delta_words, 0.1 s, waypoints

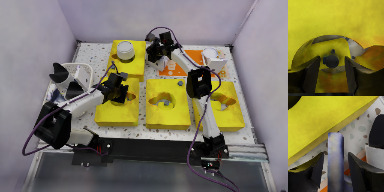R 41 818 730, -60 63 49, 62 -2 78, 47. L -147 838 437, 16 85 51, 96 0 -29, 47. Camera 893, -1 88 47, 100 1 0

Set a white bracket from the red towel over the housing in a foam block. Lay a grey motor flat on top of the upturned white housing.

R up 7 away 1 tipaway 0 close 44 L up 1 tipaway 0 close 43
